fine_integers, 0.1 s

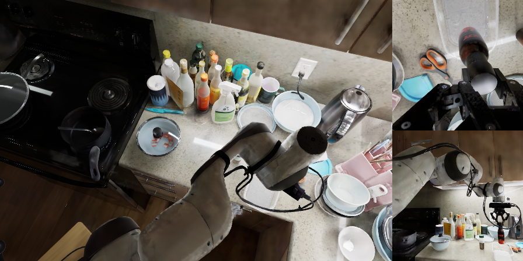R 760 -189 164, 17 1 -98, -9 100 0, 34. Camera 355 -148 1011, 34 29 -89, 64 -77 0
76007,-18929,16439,-1290,29646,84,3381

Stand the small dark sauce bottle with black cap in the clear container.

75828,-18813,15168,-1265,29662,49,0
